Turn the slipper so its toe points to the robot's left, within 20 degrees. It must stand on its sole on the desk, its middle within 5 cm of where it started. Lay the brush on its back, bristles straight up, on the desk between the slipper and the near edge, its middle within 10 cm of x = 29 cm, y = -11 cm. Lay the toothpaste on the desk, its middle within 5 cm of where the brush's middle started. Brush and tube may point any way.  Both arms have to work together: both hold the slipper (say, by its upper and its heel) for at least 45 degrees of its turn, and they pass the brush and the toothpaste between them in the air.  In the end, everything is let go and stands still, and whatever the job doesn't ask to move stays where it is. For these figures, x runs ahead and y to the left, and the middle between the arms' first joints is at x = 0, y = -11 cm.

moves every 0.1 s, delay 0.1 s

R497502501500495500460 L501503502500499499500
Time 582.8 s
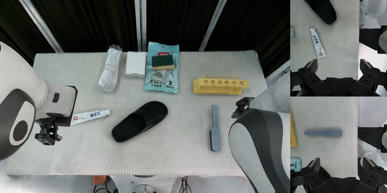C568 R568646276500600497495497400085e560561159 L441647283498600498494497400085e435560167

R494505502500490500460 L502506505501498498500
R485512504500478500460 L505514511501496496500
R480517506500469500464 L508520515502495494500
R472522508500459501473 L511527518502493492500
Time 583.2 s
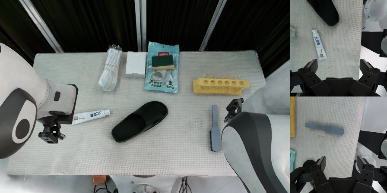C568 R561651277501600497534497406048e564559163 L443653287505600500500500400085e435558172

R470524509500452501483 L512529519503492491500
R467526510500449501492 L512531517503492491500
R467526510500449501500 L513531516504491491500
R467526510499449501500 L513531513504491491500
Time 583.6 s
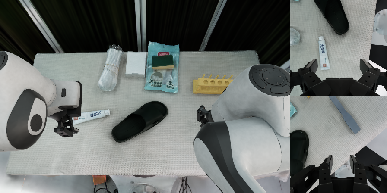C568 R548661280502600498585497448036e569556171 L447663293516599504511502401085e434555180

R467526510499450501500 L513531510503492491500
R467525510500450501500 L513531507503492490500
R467525511500449501500 L513531506504491490500
R467525510500449501500 L513531503504491491500
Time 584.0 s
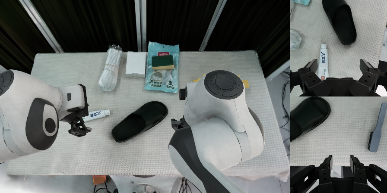C568 R534671284502600499597498523036e569554186 L453676296529595512525504403085e432553190

R467526511500449501500 L512531500503492491500
R467525511500449501500 L512531498503492491500
R467525510499450501500 L512531496504491491500
R467525510499451501500 L512531492504491491500
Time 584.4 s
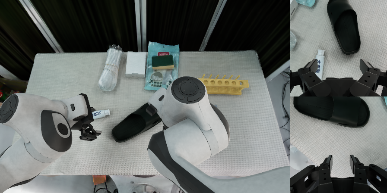C568 R520682287502600500554499584036e563553200 L458688294539590519537504407085e431553201

R467525511499451501500 L512530491504492491500
R467524510500451501500 L510529489504492491500
R467524510500451501500 L511530488504491491500
R471521509500458501500 L511527487504492492500
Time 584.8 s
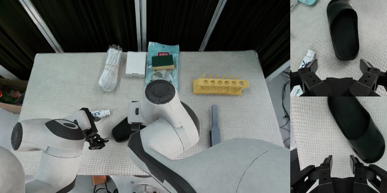C568 R505693291501600501474499597036e551555213 L463702288548583529550502414085e436554214

R476519508499465501500 L508523488503494494500
R484511506499476501500 L505513493502496496500
R489507504500486501500 L502509494502497497500
R496503502500494500500 L500504498
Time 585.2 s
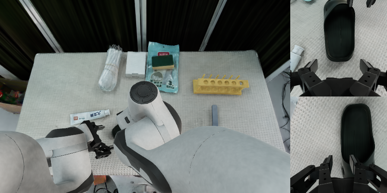C568 R499697293500600501446499584036e545558218 L465707285551579534555501416085e440555220

R499502501 L500502499
hold
hold
hold
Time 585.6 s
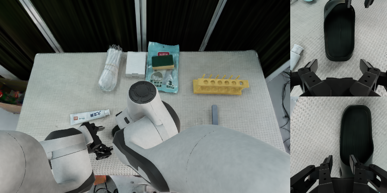C568 R499698294500600501445500584036e544558219 L465707285551579535555501417085e440555221

hold
R500504500 L502503501
R500508500 L505506502
R499518500500499500500 L510513506
R498526501 L513518508
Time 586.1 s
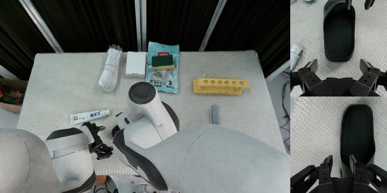C568 R499703293501600500444500583036e541560223 L468710286551579535555501417085e445557226

R499531501 L514521509
R499529501 L513520509
R499519501 L508513507
R499512501 L504509505
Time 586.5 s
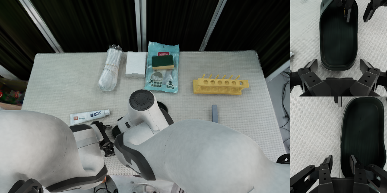C568 R499713293501600500444500583036e537563227 L472717289551579535555501417085e451560233

R499504501 L501503501
hold
hold
hold
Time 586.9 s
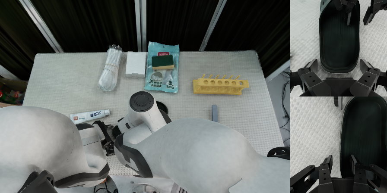C568 R498714293501600500444500583036e536565229 L472718289551579535555501417085e453561235

hold
R500499500501499501464 L501499500500500500460
R500498500500499500464 L500499500499500500460
R501499499500500500467 L500499500499500500460
R500499500500500500477 L500499500500500501460
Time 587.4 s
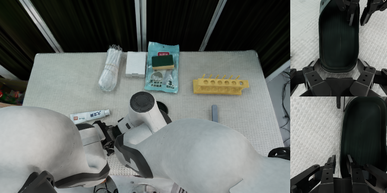C568 R498713293500600500444500583014e536564228 L472717289551579534555501417073e452561234

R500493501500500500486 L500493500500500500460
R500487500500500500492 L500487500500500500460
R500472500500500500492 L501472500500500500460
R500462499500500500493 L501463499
